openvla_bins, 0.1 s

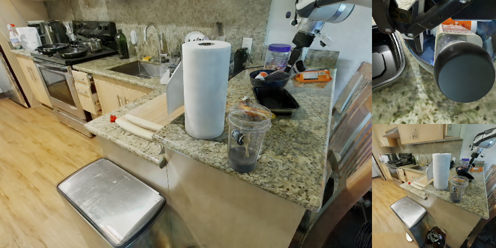R 475 -253 918, -17 78 60, 51 -45 73, 88. Camera 378, -2 -85 -52

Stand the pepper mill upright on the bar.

128 129 129 128 128 128 255
